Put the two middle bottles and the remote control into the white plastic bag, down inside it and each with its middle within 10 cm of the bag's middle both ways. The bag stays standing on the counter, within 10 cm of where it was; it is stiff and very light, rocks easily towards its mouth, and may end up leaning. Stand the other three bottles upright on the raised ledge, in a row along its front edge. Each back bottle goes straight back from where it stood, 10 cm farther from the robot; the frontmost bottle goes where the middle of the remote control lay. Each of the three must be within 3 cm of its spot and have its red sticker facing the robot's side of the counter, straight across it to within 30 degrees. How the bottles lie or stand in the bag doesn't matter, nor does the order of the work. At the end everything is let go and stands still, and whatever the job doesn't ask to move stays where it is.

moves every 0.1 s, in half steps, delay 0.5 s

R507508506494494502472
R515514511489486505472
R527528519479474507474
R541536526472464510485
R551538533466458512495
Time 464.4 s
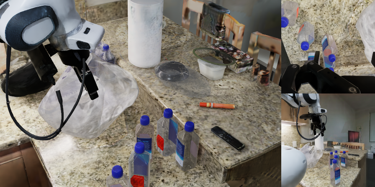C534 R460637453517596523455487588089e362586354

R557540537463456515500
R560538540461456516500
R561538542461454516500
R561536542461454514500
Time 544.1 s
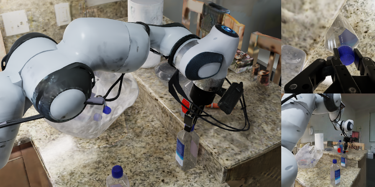C534 R534683468481598508447497416030e448592399

R489436505504562498490
R491436504504562498490
R493434505504562500490
R496432506503564501490
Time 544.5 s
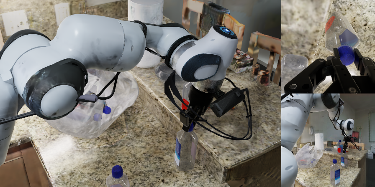C534 R533682467483598511428495431030e445589397

R497430508503564501490
R499430509504562500490
R498430510504562498490
R497430508504562498490
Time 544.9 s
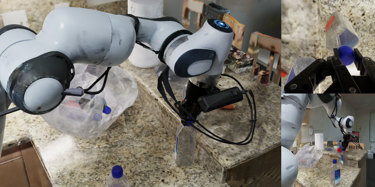C534 R532675466488598516411496454030e440585395

R497430508504562500490
R497430508504562500490
R501430508504562500490
R502434510503562501490
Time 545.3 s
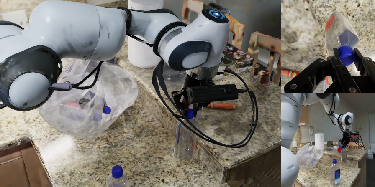C534 R532668466493598518402496481030e435582394

R506438510502562499490
R511442511502562499490
R518448512499562498490
R522452512499560498490
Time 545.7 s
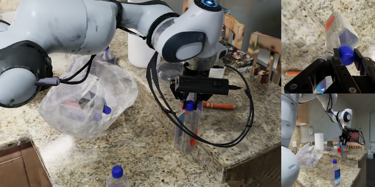C534 R532660466499598520401497510030e430580392

R531458517498560496490
R537460521498560496490
R543464525499562498490
R549468529499562498490
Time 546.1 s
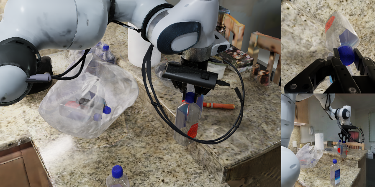C534 R532653467504598521408495538030e427579392

R558476534499562498490
R564482538499560498490
R567486541499560498490
R570488542499562498490
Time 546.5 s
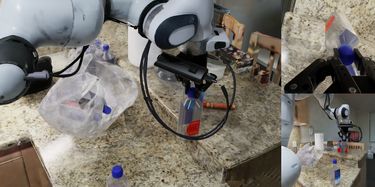C534 R534650468510598518422496563030e426579392

R570488542499562498490
R567488541498562501490
R565486540498562501490
R564486538498562501490
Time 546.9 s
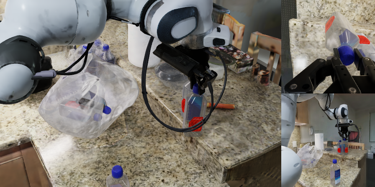C534 R539648470515598515443496582030e429580394

R552486530498546501490
R546488526498546501490
R542490522498548501490
R533488517496540502490
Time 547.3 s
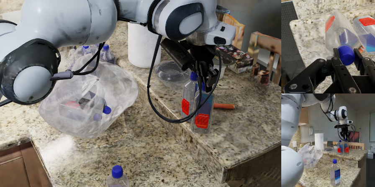C534 R546649475519598510469496595030e435584399

R529492518496544500490
R525496518496548500490
R521496515497540499490
R519498514497542499490
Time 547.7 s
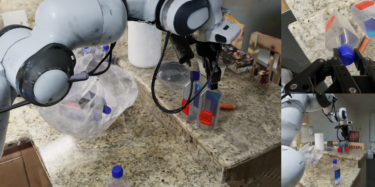C534 R551649479520598506491496600030e440588403

R517500510497548499490
R516498506496542500490
R512498508496540500490
R510498509497540499490
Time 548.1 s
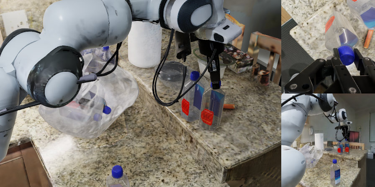C534 R553650481521598502511496599030e443592407

R509496507497532499490
R510492504497522499490
R510488502497514499490
R509486501496510500490
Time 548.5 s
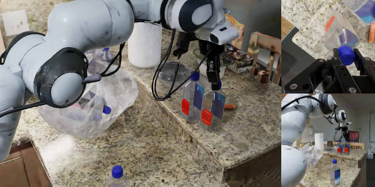C534 R554652482520598498529496596030e445594410

R507486501496508500490
R507486501496508500490
R509486505497506499490
R509484507
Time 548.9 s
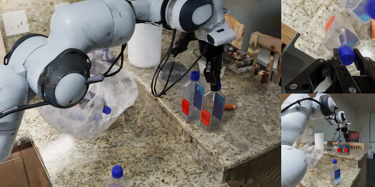C534 R554654482520598496539496592030e446596412

R509482507
R508484503
R504488500
R500494500
